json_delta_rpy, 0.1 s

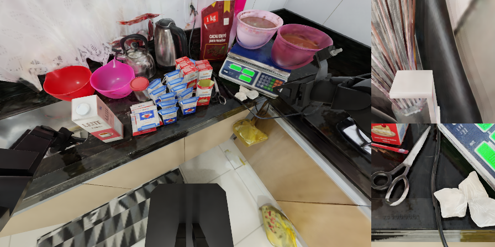R 526 -299 206, 73 37 -57, 44 -90 -1, 51. L 472 615 -129, 23 -1 -97, 86 -47 20, 3. Base. Camera 218 25 503, 50 0 -87, -1 -100 0

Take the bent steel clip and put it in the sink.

{"right": {"grip": 0.52}, "left": {"grip": 0.34}}
